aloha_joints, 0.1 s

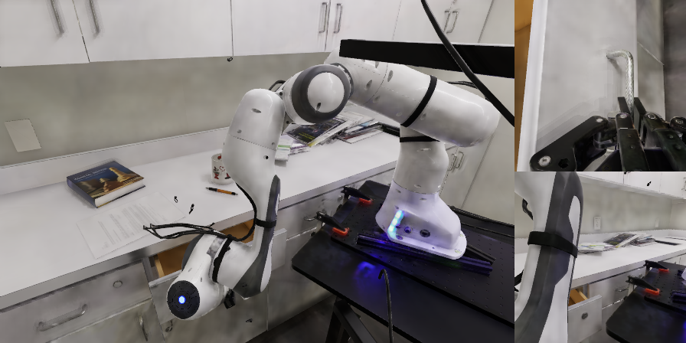R joints 42 70 19 -90 -63 109 41, 372 354 -130, 31 -65 -69, -75 28 -60, 9. Camera -49 747 555, 55 -69 -47, -78 -62 0
[0.727, 1.217, 0.330, -1.570, -1.100, 1.902, 0.717, 0.11]

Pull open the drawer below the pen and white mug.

[0.767, 1.222, 0.363, -1.583, -1.074, 1.879, 0.763, 0.00]
